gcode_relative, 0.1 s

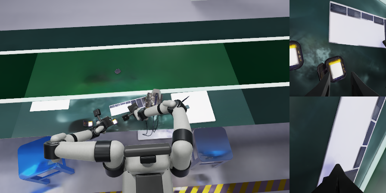R 454 94 18, 55 38 -75, 61 43 67, 0. L 342 250 84, 63 -22 -74, 23 -86 45, 25. Camera -155 15 1268, 49 -2 -87, -6 -100 -1

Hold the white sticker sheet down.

T1 G91 G1 X-0.1 Y0.4 Z-1.5 A0.0 B-0.4 C0.4 S0.0
T2 G91 G1 X4.9 Y-2.7 Z-2.5 A1.6 B1.1 C-3.6 S24.8
